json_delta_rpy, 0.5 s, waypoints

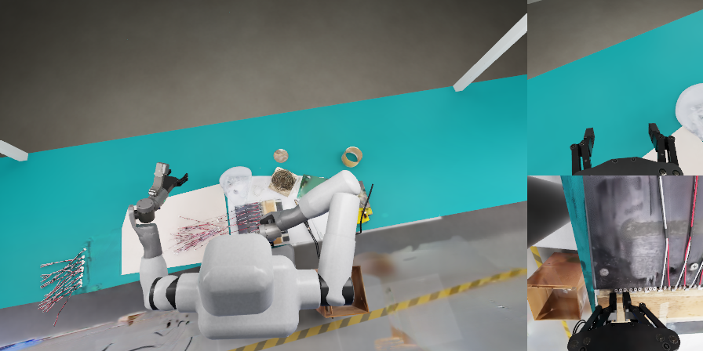R 189 -65 24, 0 0 -100, 99 17 0, 8. L 469 337 170, 79 -21 -58, -26 -96 -1, 72. Camera 55 -49 1254, 34 0 -94, -3 -100 -1

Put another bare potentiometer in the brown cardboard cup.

{"right": {"position": {"x": 0.4, "y": 1.6, "z": 9.3}, "rotation": {"roll": -0.1, "pitch": -0.7, "yaw": 0.1}, "grip": 0.00}}
